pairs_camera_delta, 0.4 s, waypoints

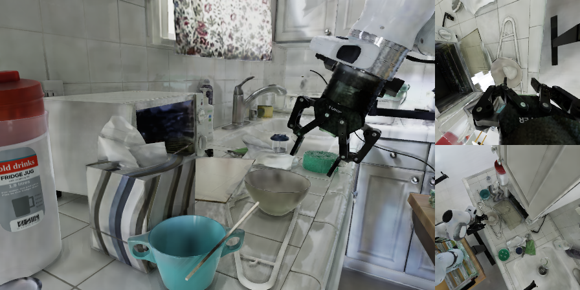R 168 30 514, -32 85 41, 77 49 -40, 64. Camera 257, 2 -97 -24

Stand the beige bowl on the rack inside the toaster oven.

position x=-7 y=+52 z=+12 rotation rx=+0.0 ry=+0.2 rz=-0.1 grip=-34
